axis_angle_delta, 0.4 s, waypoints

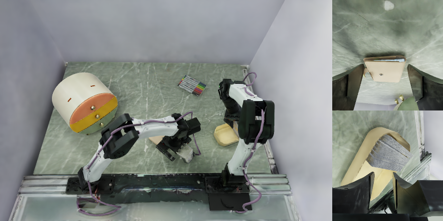R 272 -383 66, -14 -52 -84, -40 -75 53, 35. L 192 -37 20, -1 3 -100, -75 67 3, 87. Camera -180 10 948, 52 -4 -85, -1 -100 4

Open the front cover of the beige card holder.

right position: 0.0 0.0 0.0; rotation: 1.00 -0.02 -0.02 0.1; gripper: 3.6
left position: 0.2 0.0 0.0; rotation: -0.55 0.80 -0.27 0.2; gripper: 8.8
